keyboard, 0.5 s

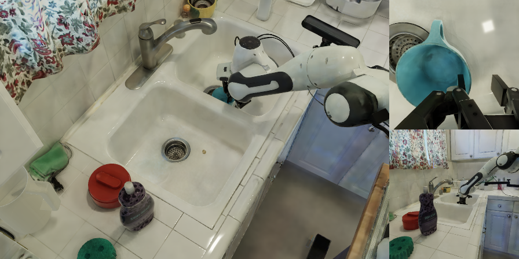R 155 1143 883, -6 100 4, 62 7 -78, 40. Camera 1007, 0 83 55, 100 0 0

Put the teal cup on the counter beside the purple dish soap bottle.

> f4 w1 x4
